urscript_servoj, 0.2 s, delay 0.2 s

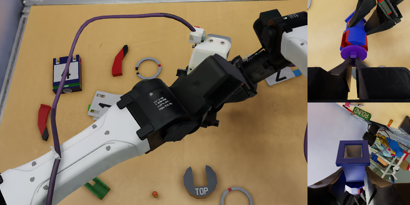R joints 15 133 112 -75 -59 51, 355 -38 145, -30 82 -49, -71 -53 -46, 31. L joints -54 102 101 -54 -24 -33, 300 -16 217, 63 -19 -75, -24 -97 4, 9. Camera 2 -2 854, 43 12 -90, 6 -99 -10
servoj([0.2648, 2.3189, 1.9594, -1.3111, -1.0357, 0.8845]) # right
rq_move(162) # right
servoj([-0.9460, 1.7819, 1.7636, -0.9428, -0.4102, -0.5756]) # left
rq_move(229) # left

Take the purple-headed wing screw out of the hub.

servoj([0.2722, 2.3208, 1.9667, -1.3220, -1.0398, 0.8825]) # right
rq_move(206) # right
servoj([-0.9157, 1.7167, 1.6934, -0.9316, -0.3790, -0.9912]) # left
rq_move(255) # left
